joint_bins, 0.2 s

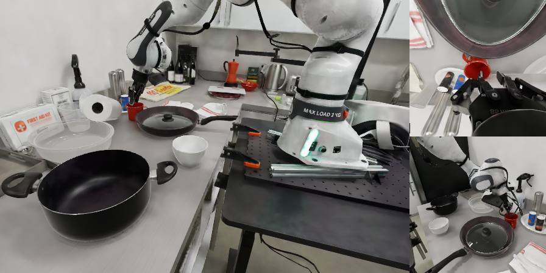R joints -31 59 9 -82 3 158 -34, 729 -288 110, 34 2 -94, -7 100 0, 43. Camera 165 563 432, 19 -87 -46, -97 -25 7

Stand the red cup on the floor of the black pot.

129 128 127 128 129 128 127 127
